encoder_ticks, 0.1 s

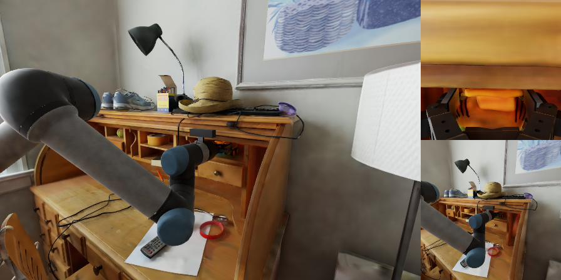R joints -233 -36 78 -220 -36 -2, 738 -425 293, 100 2 -2, 2 -100 1, 63. Camera 124 -753 444, 83 52 -18, 53 -85 1
-603,1641,2932,-455,1642,2022,63

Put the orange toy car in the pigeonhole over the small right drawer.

-600,1646,2925,-452,1638,2022,23
